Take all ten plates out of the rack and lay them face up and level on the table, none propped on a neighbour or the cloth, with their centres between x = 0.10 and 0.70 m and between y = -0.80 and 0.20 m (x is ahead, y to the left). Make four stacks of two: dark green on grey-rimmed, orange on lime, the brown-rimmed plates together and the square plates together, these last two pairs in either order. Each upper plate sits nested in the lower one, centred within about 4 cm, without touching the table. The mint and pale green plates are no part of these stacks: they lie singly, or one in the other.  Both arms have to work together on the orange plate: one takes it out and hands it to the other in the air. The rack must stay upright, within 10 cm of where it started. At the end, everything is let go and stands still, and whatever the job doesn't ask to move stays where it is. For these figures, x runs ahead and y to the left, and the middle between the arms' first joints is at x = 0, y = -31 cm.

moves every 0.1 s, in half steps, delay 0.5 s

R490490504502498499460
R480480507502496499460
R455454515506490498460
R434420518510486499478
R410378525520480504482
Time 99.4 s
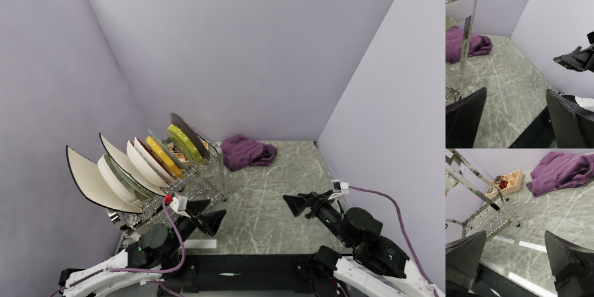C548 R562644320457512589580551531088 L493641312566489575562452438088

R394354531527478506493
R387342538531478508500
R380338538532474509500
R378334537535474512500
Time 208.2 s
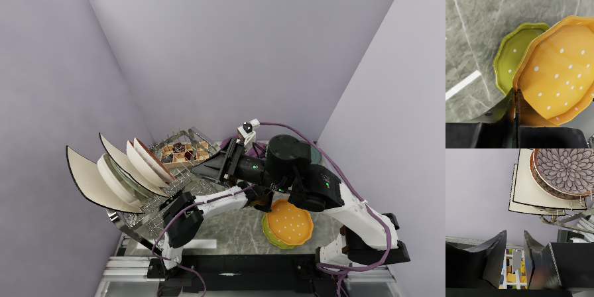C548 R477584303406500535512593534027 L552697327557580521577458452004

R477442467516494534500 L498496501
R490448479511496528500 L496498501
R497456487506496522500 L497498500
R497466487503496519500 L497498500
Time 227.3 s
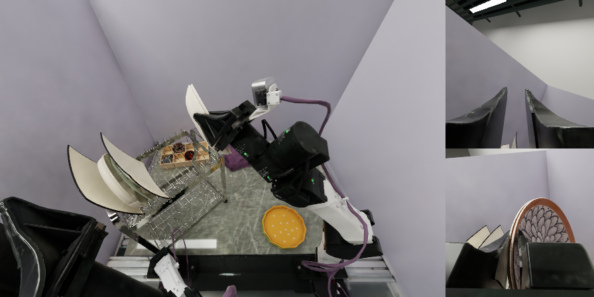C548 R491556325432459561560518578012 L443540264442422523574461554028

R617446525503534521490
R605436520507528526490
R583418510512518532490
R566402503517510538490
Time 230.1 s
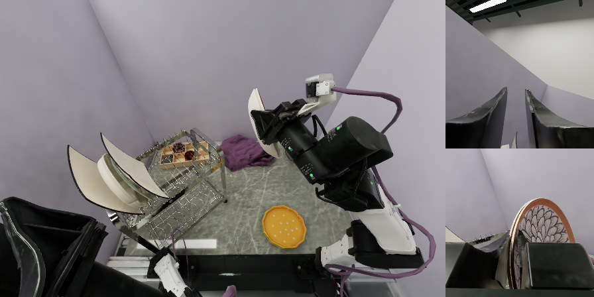C548 R520562333456475586585519549012 L443540264442422523574461554028

R609614537469550471490 L529618573442500473500
R639632541464562465490 L540642585431502467500
R658652538462570459490 L543664595425504462500
R666662536461574455490 L544676599421506458500
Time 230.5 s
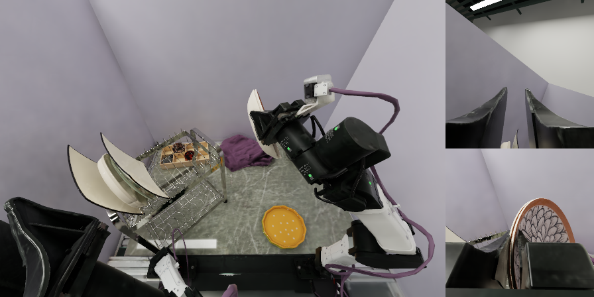C548 R519565334456477587586518548012 L443543265440424526573462557028

R665668531461576449490 L538680602421508455500
R664674524461578446490 L537678600422510454500
R663672517463578442490 L516648595435510461500
R669670509462580438490 L495618589447512467500
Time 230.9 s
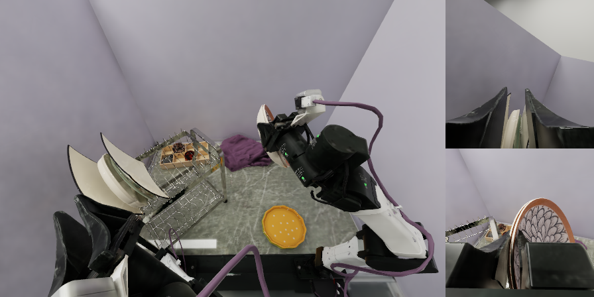C548 R531581340472494596595512528012 L448560276430443542566471570028

R677662499463580434490 L472570572465512478500
R686650489465582432490 L465536554480510489500
R692642476465582427490 L475508532489508499500
R695632465464582422490 L486492517492506507500
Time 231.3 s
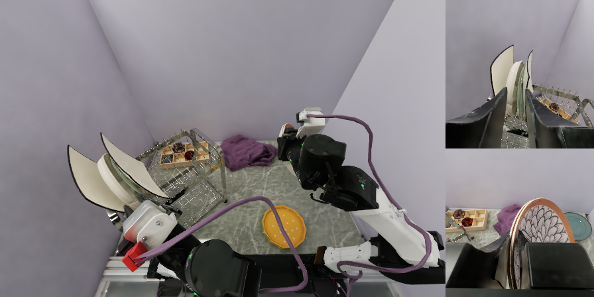C548 R549603346500512599600499500012 L455584289421476556560484578028

R694622458464580420490 L499480508495504512500
R691616451462576417490 L503476503496502514500
R685612448459574416490 L500476500499500514500
R678610443456570413490 L497478500498498513500
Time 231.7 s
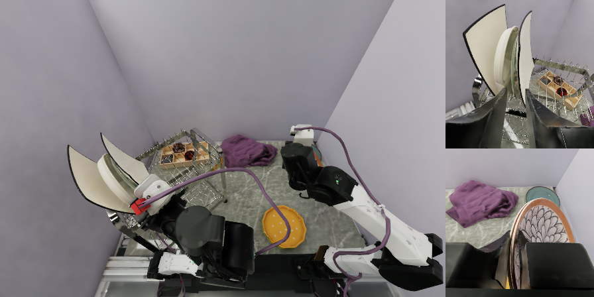C548 R566627351529527592595481476012 L450596299421497561561485578028

R672604438452566412490 L494482500498498510500
R665596431451560413490 L494486500499498508500
R650576428453552416490 L494490500
R640560426455546417490 L494494500
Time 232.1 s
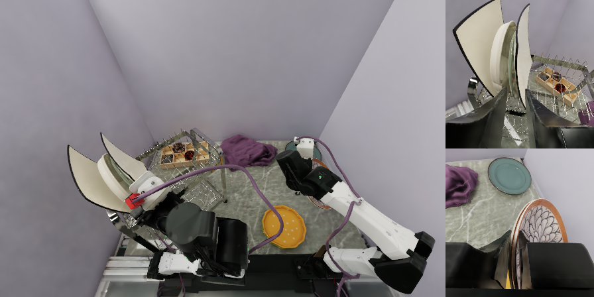C548 R585649352556536575583466455013 L450596300422497563563487577028

R626546422456538422490 L494500500
R616538417454534423490 L496504501
R601530415457524426490 L497504500
R590524411457518429490
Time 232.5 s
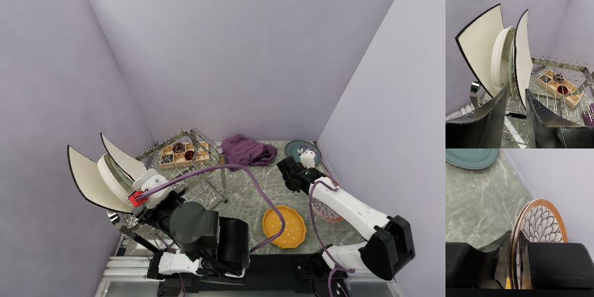C548 R602673351575541552566452442013 L450594300422493563563491577028

R575510413459512432490
R565496417459510435490 L500504500
R558474423456508435490
R559460422455506433490
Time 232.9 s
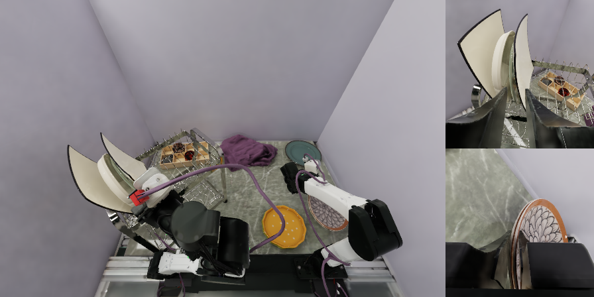C548 R611690350583541537555448434013 L450593300422492562563491577028

R559450419451506431490
R561448415448506431490
R560444413445506431490
R561444412444506430490
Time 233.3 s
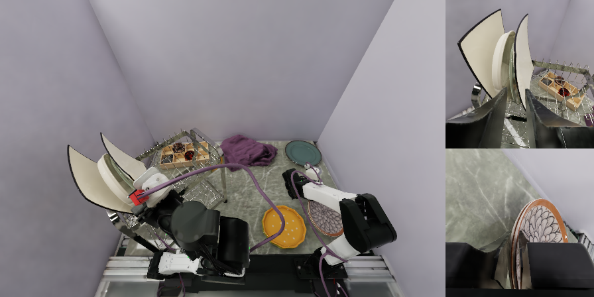C548 R614699348584541536553451430013 L450593300422492562563491577028

R560444413445506431490
R555442420451508434490
R550440430456508440490
R544440441463506445490
